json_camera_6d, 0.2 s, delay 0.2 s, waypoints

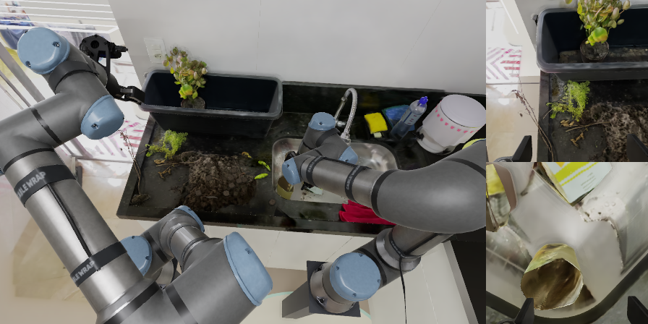R 209 76 1083, -14 66 74, 55 67 -49, 87. L -331 -172 759, 0 4 100, 100 10 -1, 88. Camera 993, 1 -54 -84
{"right": {"position": [0.209, 0.076, 1.083], "rotation": [0.820, -0.341, 0.459, 0.554, 0.670, -0.494], "gripper": 0.087}, "left": {"position": [-0.331, -0.172, 0.759], "rotation": [0.098, -0.994, 0.043, 0.995, 0.098, -0.009], "gripper": 0.088}}

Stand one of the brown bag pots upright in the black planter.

{"right": {"position": [0.209, 0.092, 1.098], "rotation": [0.824, -0.334, 0.458, 0.549, 0.672, -0.498], "gripper": 0.046}, "left": {"position": [-0.331, -0.172, 0.759], "rotation": [0.098, -0.994, 0.042, 0.995, 0.098, -0.009], "gripper": 0.088}}
